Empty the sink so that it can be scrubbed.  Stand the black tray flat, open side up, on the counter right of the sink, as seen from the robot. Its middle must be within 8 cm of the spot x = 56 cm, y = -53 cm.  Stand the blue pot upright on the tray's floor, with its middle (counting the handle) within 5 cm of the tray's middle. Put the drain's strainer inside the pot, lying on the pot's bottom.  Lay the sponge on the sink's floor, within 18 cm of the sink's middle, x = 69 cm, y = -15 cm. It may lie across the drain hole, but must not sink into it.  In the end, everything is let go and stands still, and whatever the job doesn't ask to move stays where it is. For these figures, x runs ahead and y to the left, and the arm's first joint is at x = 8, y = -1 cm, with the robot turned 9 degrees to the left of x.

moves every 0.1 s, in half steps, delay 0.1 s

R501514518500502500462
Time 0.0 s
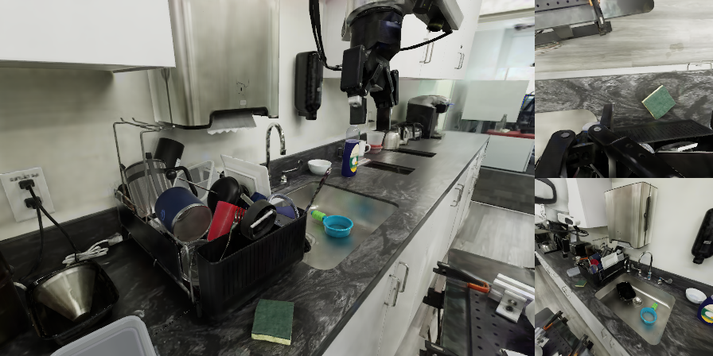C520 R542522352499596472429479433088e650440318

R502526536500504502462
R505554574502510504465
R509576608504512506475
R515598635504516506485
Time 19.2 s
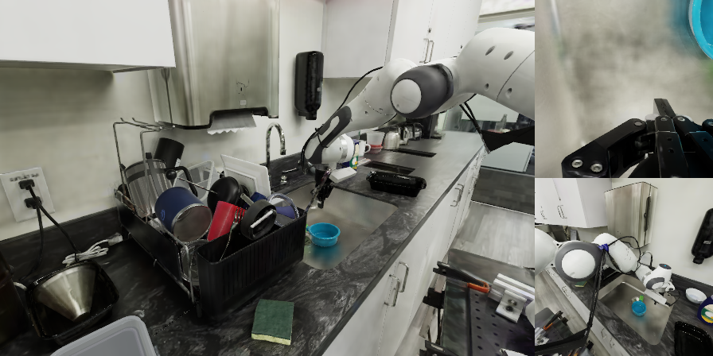C520 R556626499498600502426500433000e593504399

R514490473493496492500
R512492473493496492500
R512490475494496494500
R511490481496496494500
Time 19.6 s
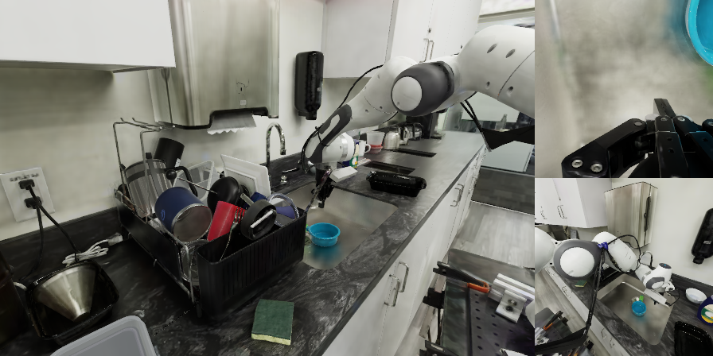C520 R556625498498600501426499433000e593502399

R509490487
R508492493
R504496498
hold
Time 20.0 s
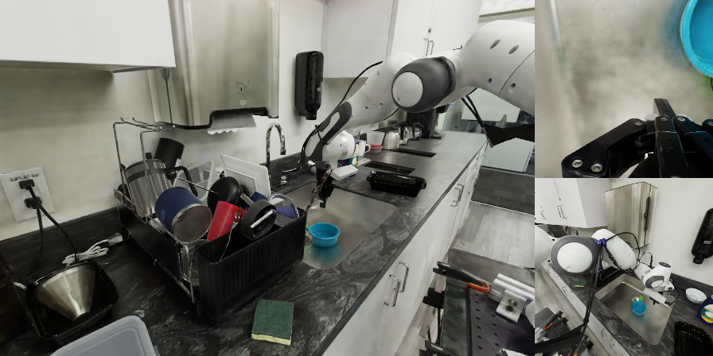C520 R557624496500600499427499432000e592500398

hold
R500504502
R498504502
R498504504
R498502504
R498502504
R498502504
R498502504
R483504489504492504540
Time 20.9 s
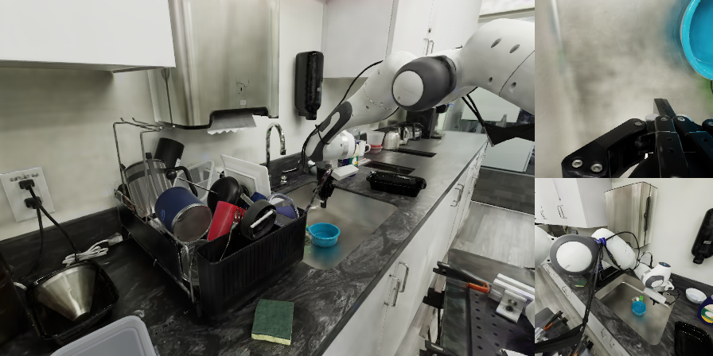C520 R558624495501600499427500432000e592499398

R468506472507484508540
R440510440511468513540
R418510409513456519540
R413504394513452521540
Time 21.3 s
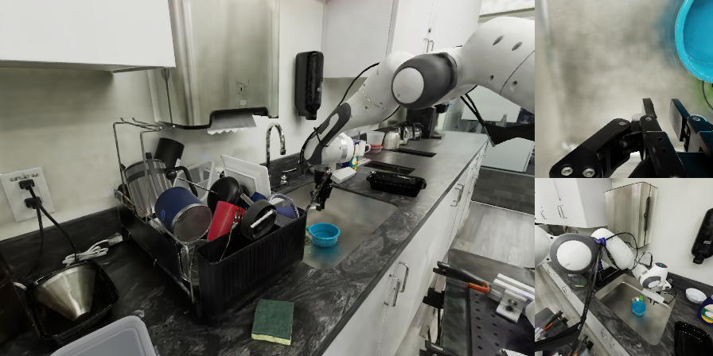C520 R554625494499600501432500427021e592499397

R416498387513452519534
R442490410509462515525
R465486432507472512516
R489484463505484508507
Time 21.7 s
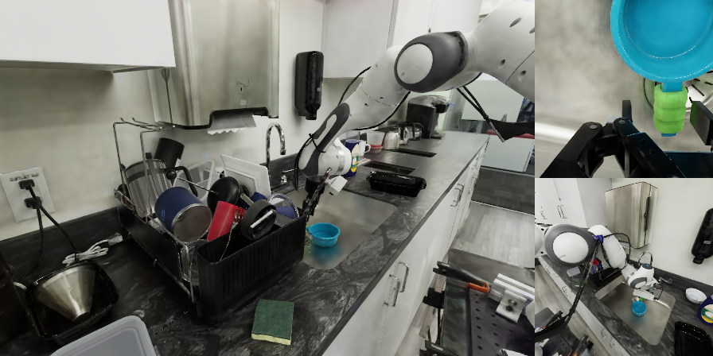C520 R539629478488599505454499411061e590492394

R501484482504492506500
R506486494
R506488498
R504488500
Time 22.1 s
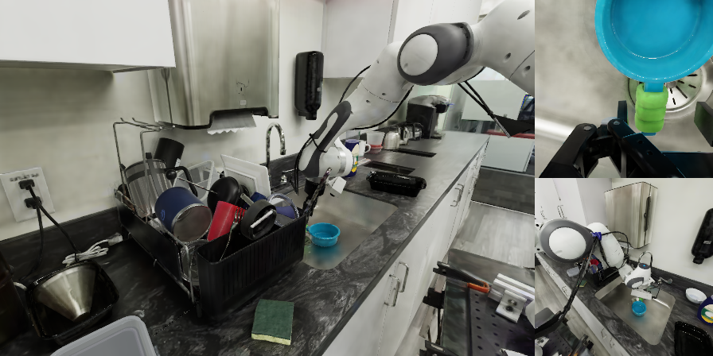C520 R538628475487599506459500409064e590489393

R502490500
R502490500
R500494500
R500496500
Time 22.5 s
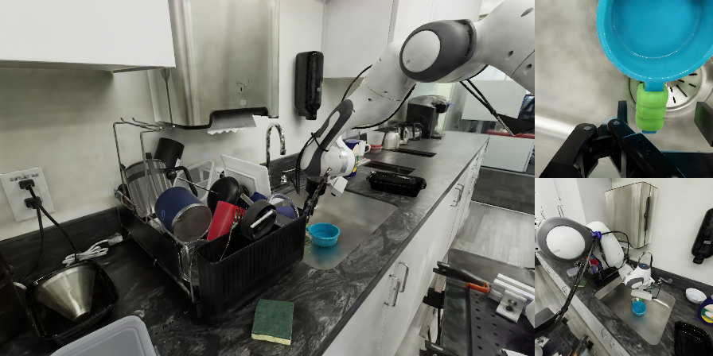C520 R538627475485599507459500409064e591488393

hold
hold
hold
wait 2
R496516502
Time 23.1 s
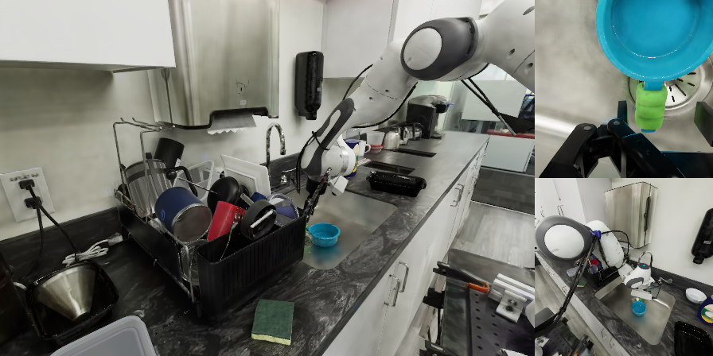C520 R539626474485599507459500409064e592487393

R492530503
R490552505
R487572509500502500500
R483582515
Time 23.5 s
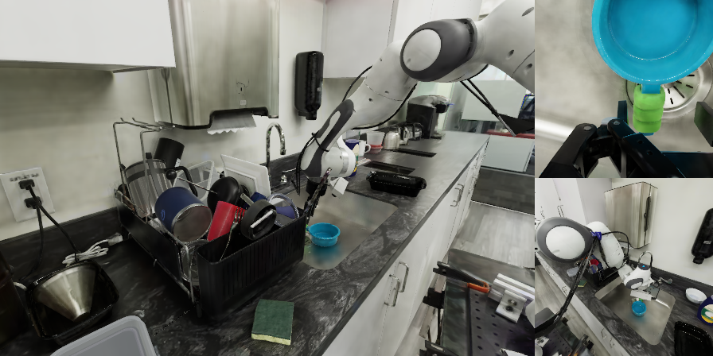C520 R538627474485599506459499409064e591488393

R479584519
R480570523
R480556523
R484538523
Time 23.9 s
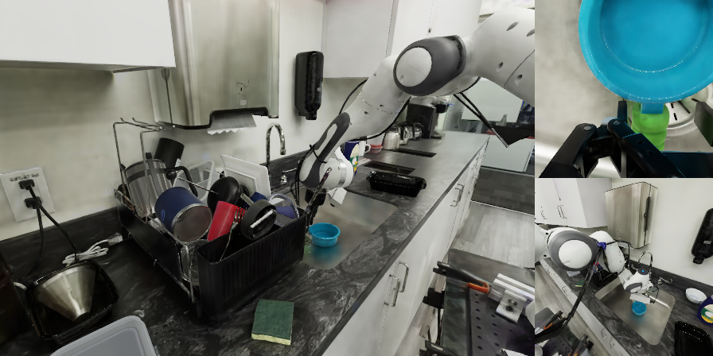C520 R538638473485599506459499409064e590495395

R485524521
R487518517
R489516515
R489516513
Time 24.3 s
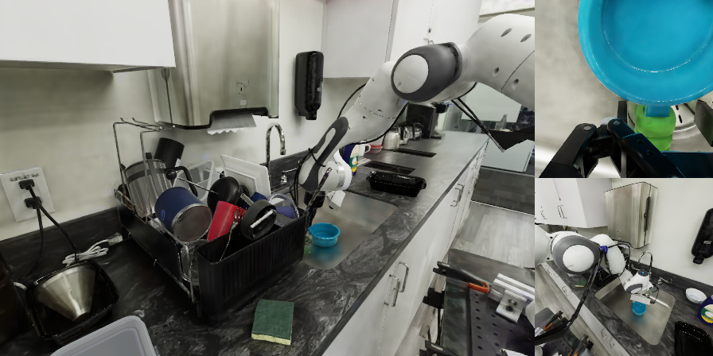C520 R537639474485599506459499409064e589498396

R491516513
R491516511500502500460
R495514508500502500460
R496508504500502500460
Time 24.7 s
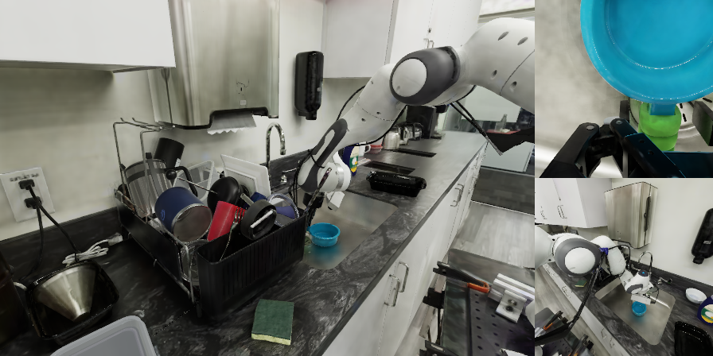C520 R536641475484599507459500409056e589500396

R498502500500502500460
R500498500500502500460
R500496498500500498464
R500496498500500498465
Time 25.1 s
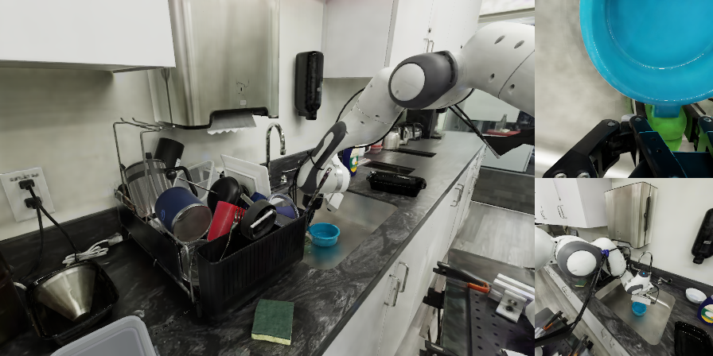C520 R536642476484598507458500409035e589501396

R502496498500500498465
R502496496
R504496498
R504498498
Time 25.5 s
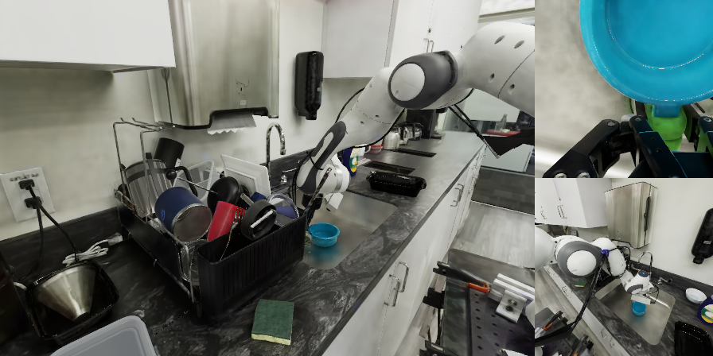C520 R535642476484598507458500409035e589501396

R506498498
R506498500
R506498498
R504496498
R502498496
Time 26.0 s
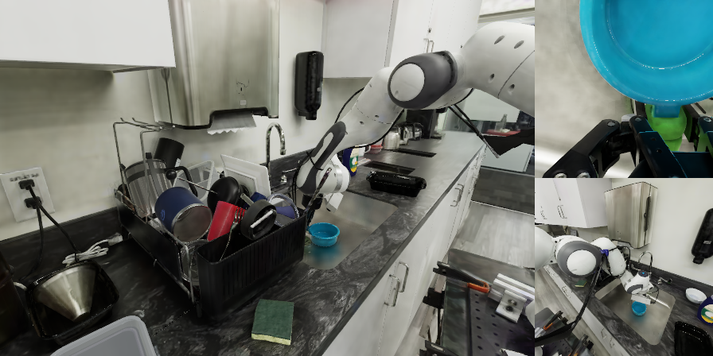C520 R535642476485599507458500409035e589501396

R502498496
R502498496
R502496498
R502496498
R502474498
R502452498
R506406496
R510368493
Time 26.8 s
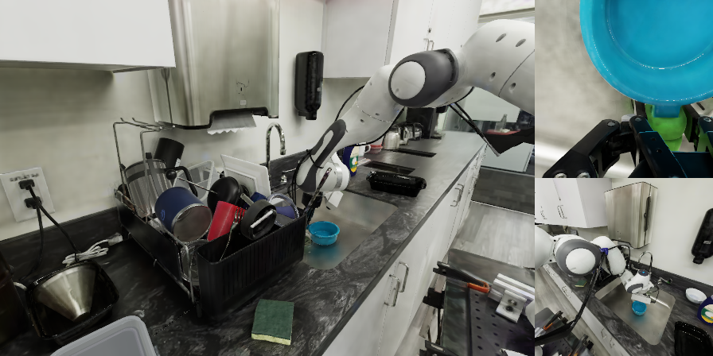C520 R535639477485599507458500409035e589499395

R517332487
R525312482
R532302476
R538302473498500498490
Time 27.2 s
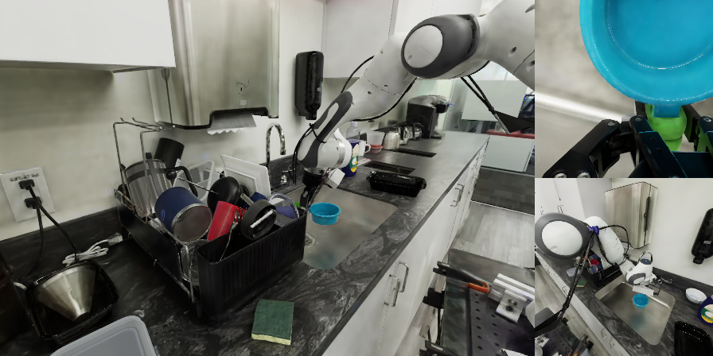C520 R536616478484598508457500410035e592484391

R561322480
R580340491500502498490
R617388512
R646428532
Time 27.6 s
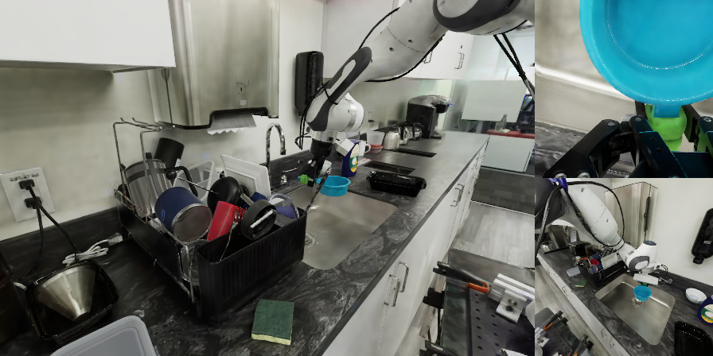C520 R543589478485599507456500410035e599466383

R668468549
R678492560
R675502564500496502490
R665502565
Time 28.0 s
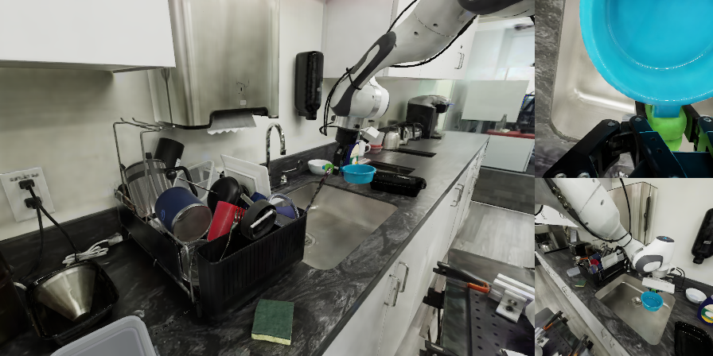C520 R565582484486599507454500411035e608461381

R657500570500496506490
R651498574502496506490
R650498582502494506490
R648502590502494506490
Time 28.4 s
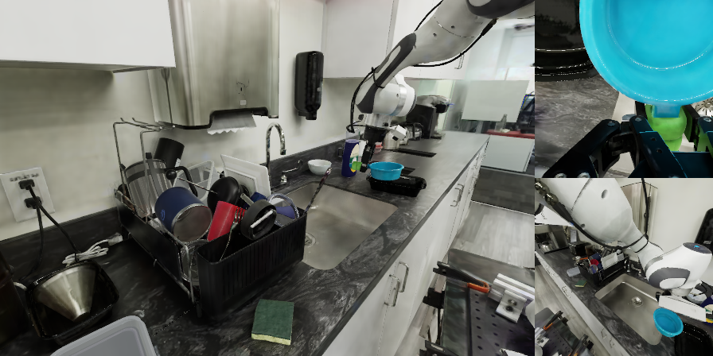C520 R594582492487599506453500412035e617461385

R628516592502494506490
R610528593504494506490
R570536582504494506490
R537540570504494506490
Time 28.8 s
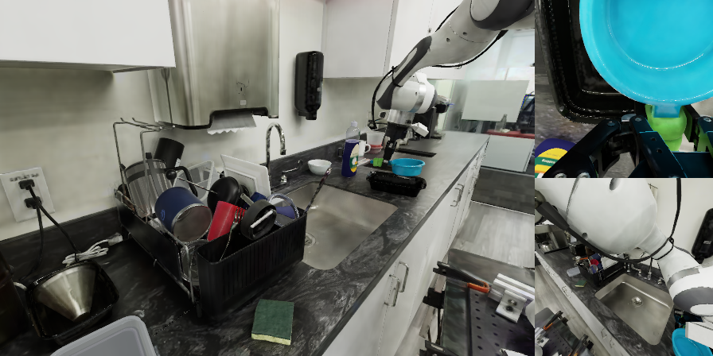C520 R618581501487599506452499412035e625464390

R508532556502494506490
R493522543504494506490
R488514535504494506490
R490508531504494506490
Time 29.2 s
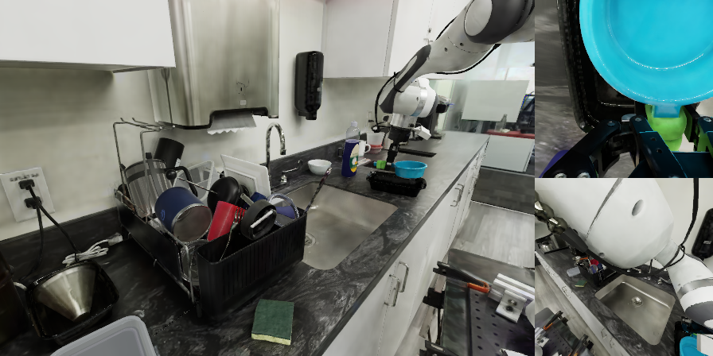C520 R624585506487599506452499412035e627469394

R490506527504494506490
R490508527504494506490
R493510522502496506490
R497510516
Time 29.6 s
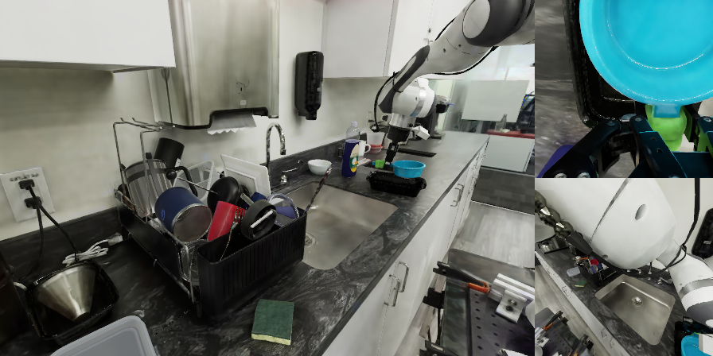C520 R623585507486599507453500412035e627470395

R501506510
R500502504
hold
R498496496
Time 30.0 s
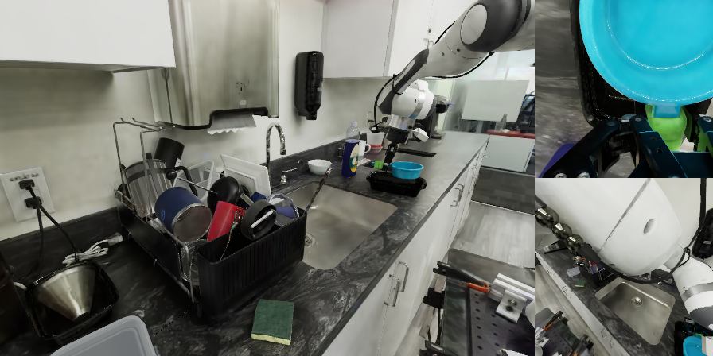C520 R623587510484599507454499411035e628473397

R498496496
R500496496
R500496496
R500496496
R502496496
R502496496
R500496496
R504512504
R507526514
R507548518
R508566524
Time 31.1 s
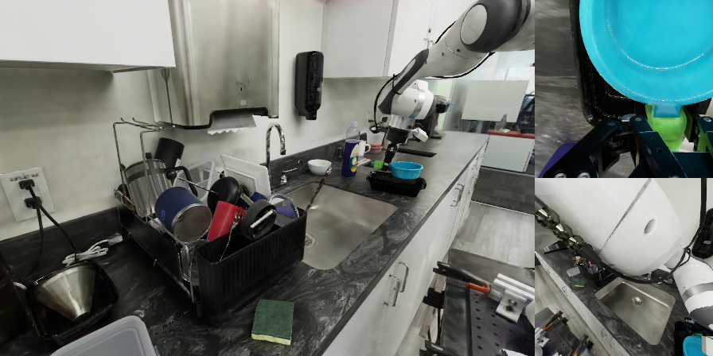C520 R623587510484598507454499411035e628473397

R505580522
R503584522
R501574522
R501562522506498498490
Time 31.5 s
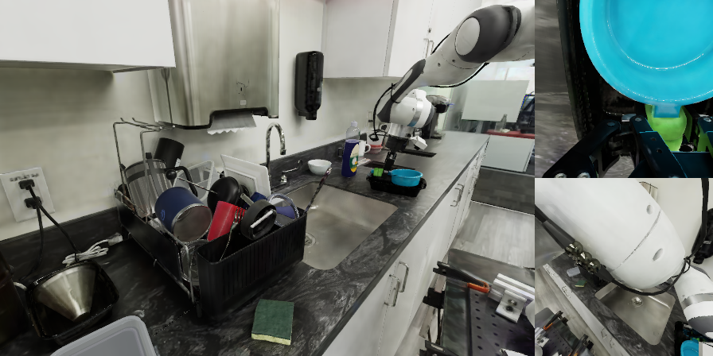C520 R624596510484599504454497411035e628478400

R501548520508498497490
R501538520508498499490
R501528518506500500490
R503520518506500500490
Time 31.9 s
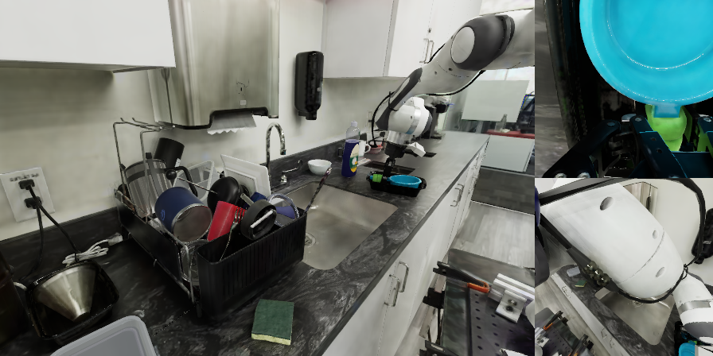C520 R623602510485599505454497411035e628481402

R503516518506500500533
R503514520506500500533
R501514518506500500533
R501514518506500500525
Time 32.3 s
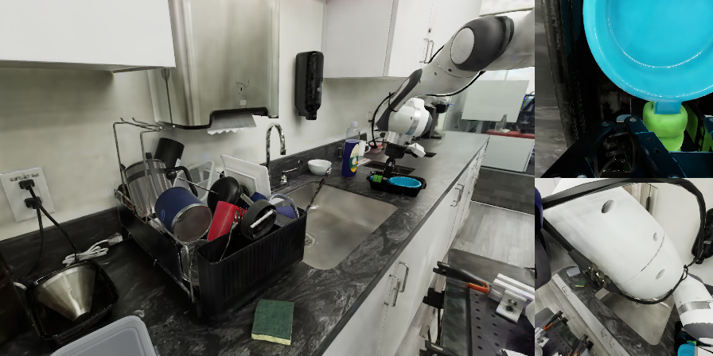C520 R624603510484599505454497411043e628482402

R501516514506498500516
R501512510504498500507
R500508506
hold
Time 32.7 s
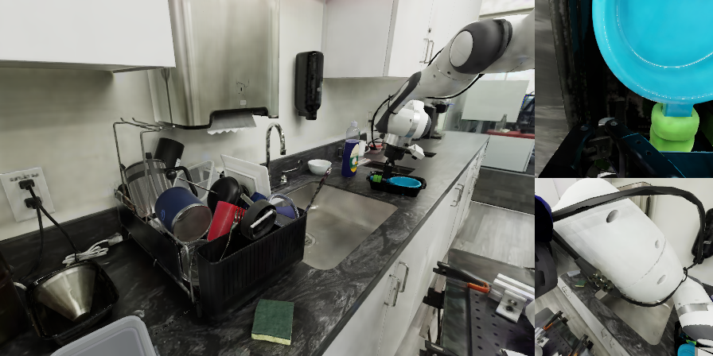C520 R624605512485599507455499411068e628483403

hold
R500496500
hold
R500498496
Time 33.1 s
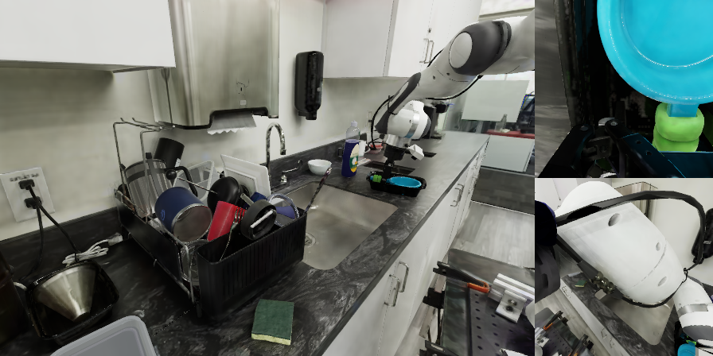C520 R624605512485599508455500411068e628484403

R500498496
R500498496
R500498496
R500498496
R500498496
R501478490
R501456486
R494424474
R489396461
R456406439496506500464
R425428423494512500464
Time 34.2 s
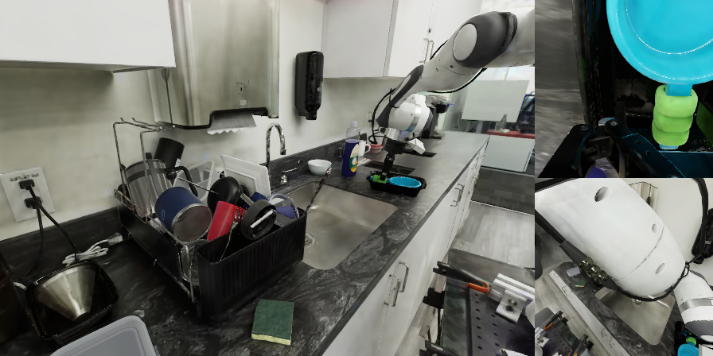C520 R624599513484598510455502411068e628480401

R381464406494518498467
R353492400496522498477
R339508399498524498487
R339512401500526498500
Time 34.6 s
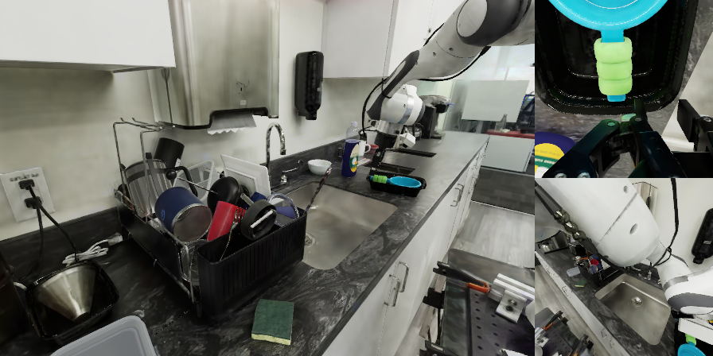C520 R605591504483598509449499414033e622470394

R345516402500528498500
R351518406502528500500
R360532409502530500500
R364544411502530500500
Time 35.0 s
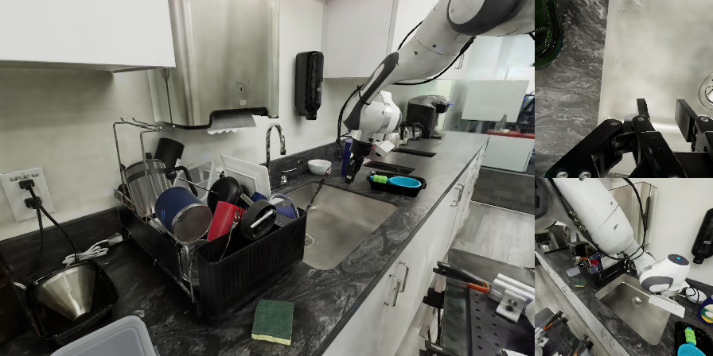C520 R578595491484598511440499420031e611467389

R372564414502530500500
R376582420502530500500
R385604428502528498500
R391620435504528498500
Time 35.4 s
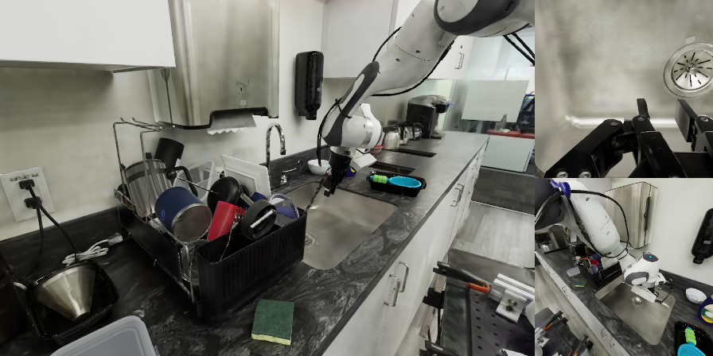C520 R556604478484598513431498428031e600469385

R398632443504528498500
R400636451504528500500
R418630475504522500500
R434624498506518500500
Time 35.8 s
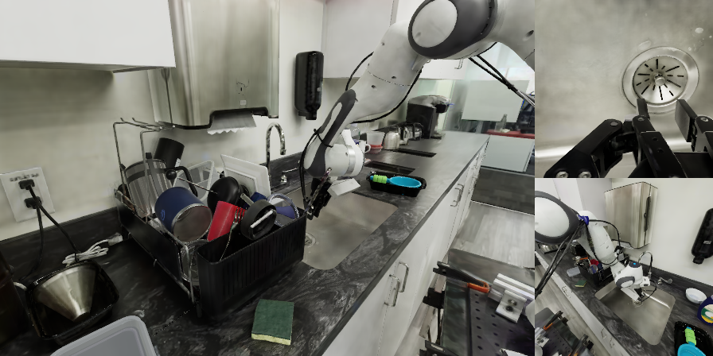C520 R540623466486598514423498436031e588479385

R459598517506512500500
R474574528504508500500
R486544527504506500500
R490520525504504500500
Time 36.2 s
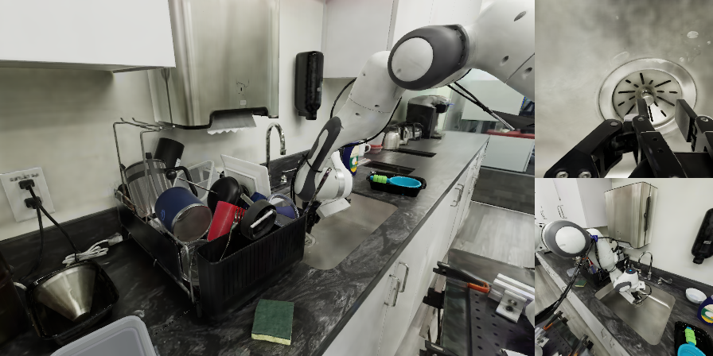C520 R534637464487598516420499439031e581491387

R493506520
R495502516
R499502514
R501504512
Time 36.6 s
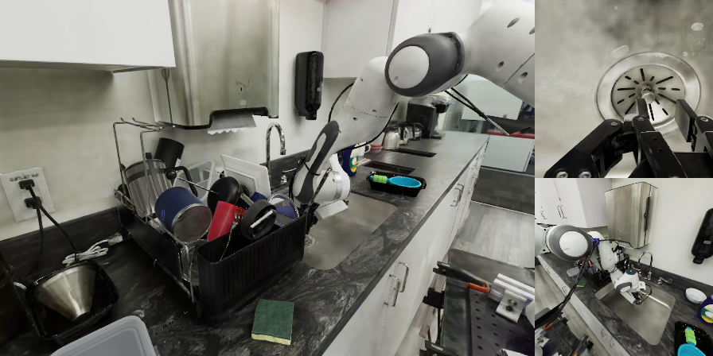C520 R533639466486598517420499440031e580494387

R503504508
R500504504
hold
hold
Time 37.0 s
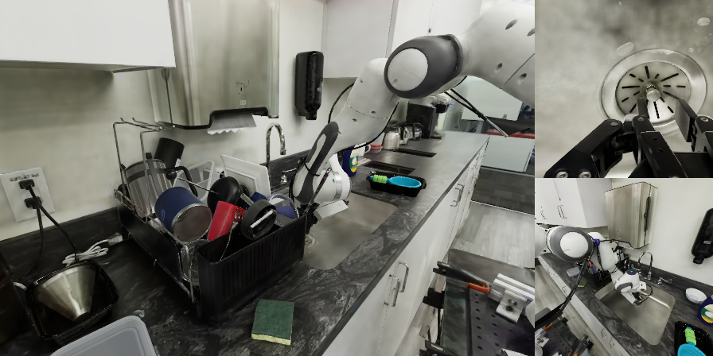C520 R533639467486598517419499441031e580494387

hold
hold
hold
hold
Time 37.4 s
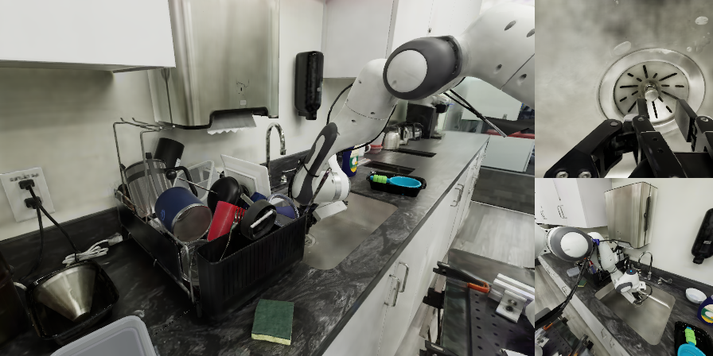C520 R533639467487598518419500441031e579495387

hold
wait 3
R500514502
R498528506
R495540508
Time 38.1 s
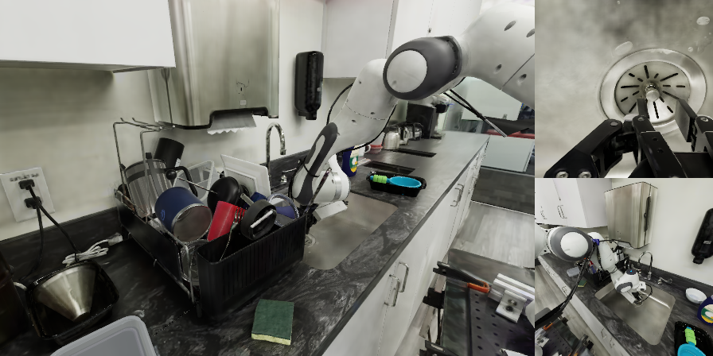C520 R533640467487598518419500441031e579495387

R493548513
R491548515
R491544517
R491536517
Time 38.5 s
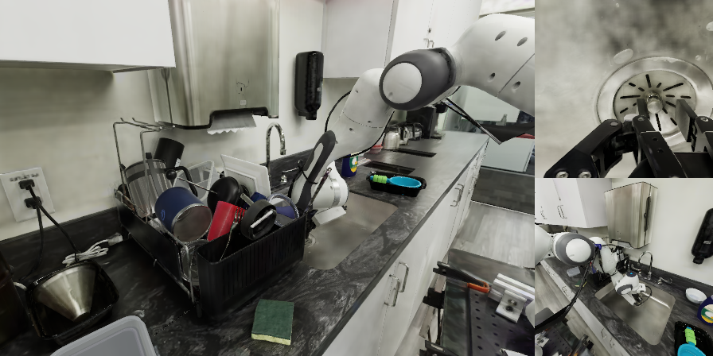C520 R533645467488598517420501441032e578500388

R493530517
R495520514
R497512512
R499506510
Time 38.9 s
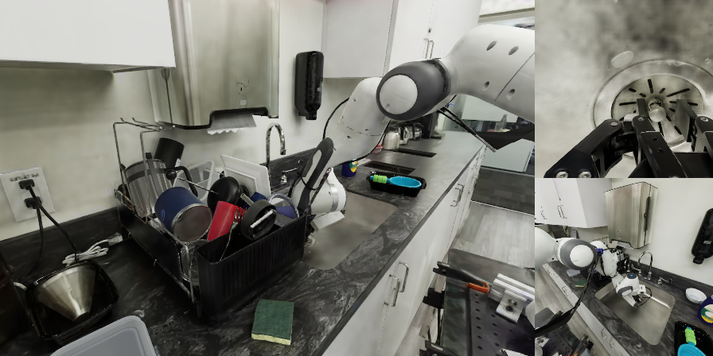C520 R532649468488598518420501440032e578504389

R499502508
R498502504
hold
R498502496498502502468
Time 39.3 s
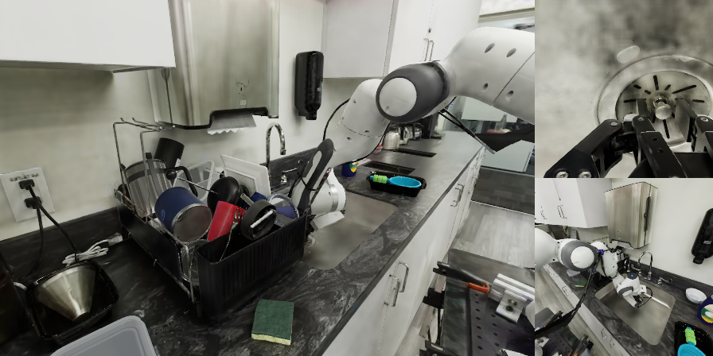C520 R532650470488598518420501441032e578505389

R496502496498500502468
R498500496498500500471
R500500498500500500481
R500500498500500500485
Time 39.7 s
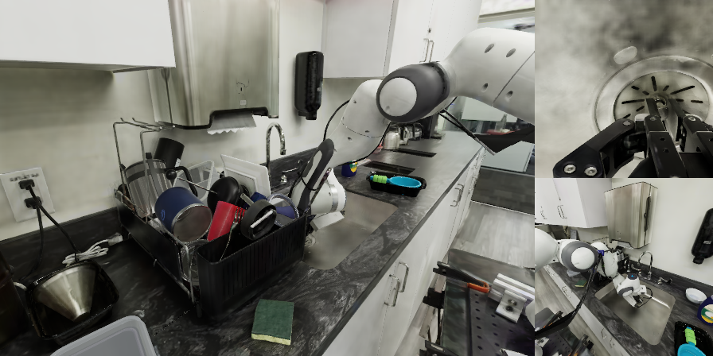C520 R532650469487598518419500441015e579506390

R500500498500500500485
R502476496500500500485
R505454492
R524412498500504500490
R546374503500508500490
R575336513498514498490
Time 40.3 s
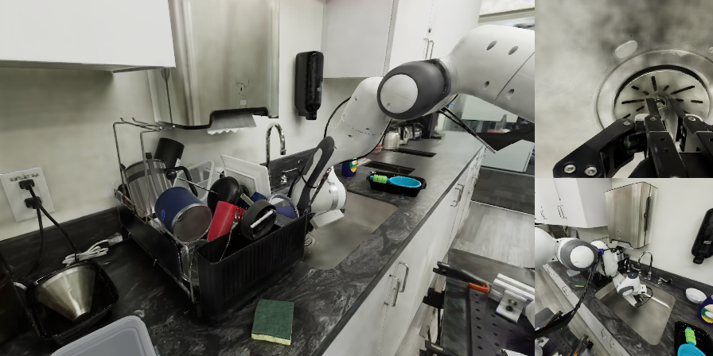C520 R532646470486597519419500442015e580502389

R603316517496518498490
R621310512494522496490
R627312506492522499490
R632322501492524499490
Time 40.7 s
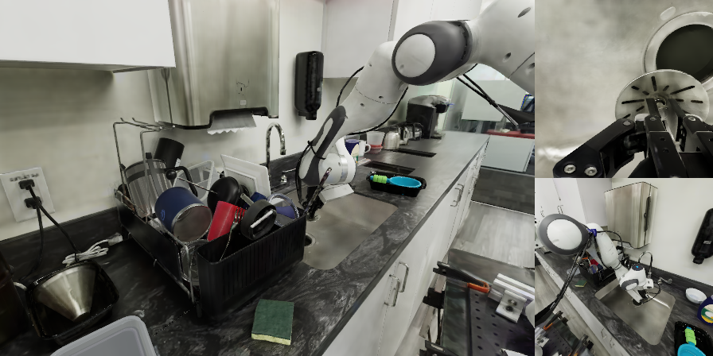C520 R543623479488597522414501449015e585486387

R636332497492524499490
R648352498492524499490
R658368501494524500490
R671394503494524500490
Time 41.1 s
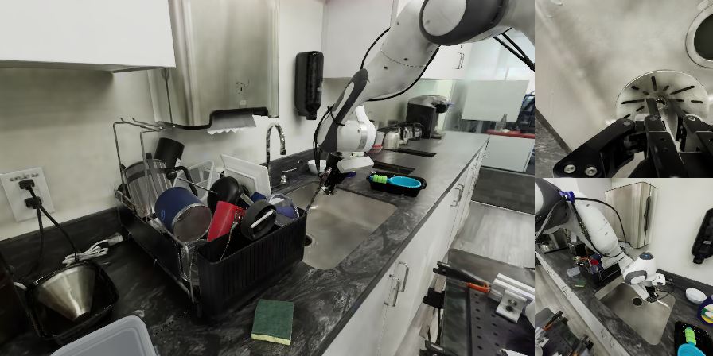C520 R562600486491597523409501459015e594470382

R679414504494524500490
R683438506494522500490
R683454508494520502490
R681466510494518502490
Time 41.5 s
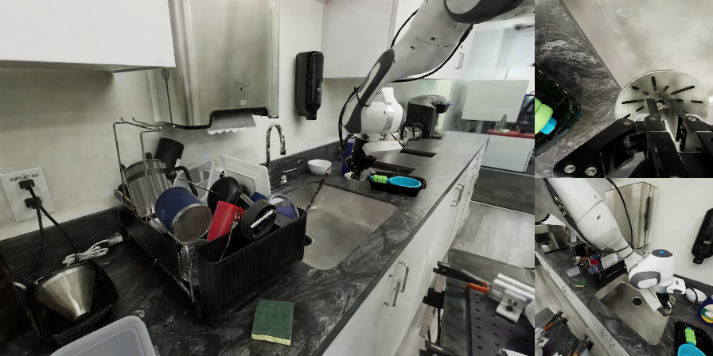C520 R590589492495597523404502472015e605462381

R679470512496518504490
R675470514496518504490
R670470519496518506490
R646482520496514506490
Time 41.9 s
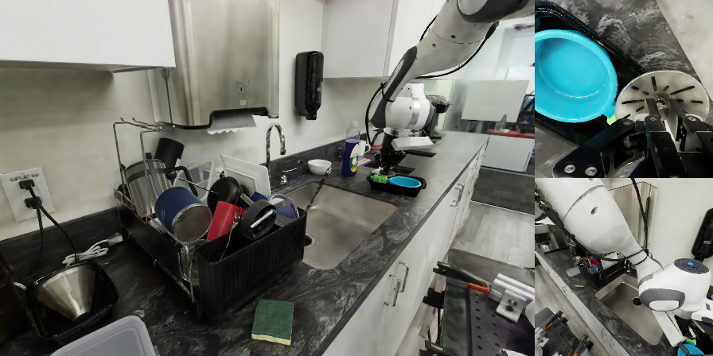C520 R616587496499597523402503482015e613461384

R624496524498510506490
R582512521498504506490
R549524519
R515520513
